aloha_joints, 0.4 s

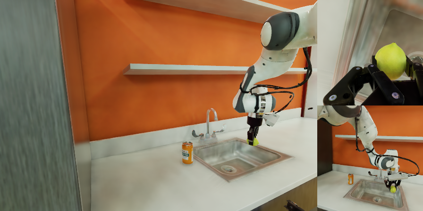R joints -26 36 -10 -108 10 153 -66, 549 -399 165, 13 -11 -98, -35 92 -16, 47. Camera -45 454 522, 91 -39 -13, -40 -92 -4
[-0.458, 0.620, -0.171, -1.886, 0.168, 2.674, -1.145, 0.54]

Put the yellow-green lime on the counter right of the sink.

[-0.504, 0.661, -0.207, -1.749, 0.215, 2.593, -1.049, 0.09]
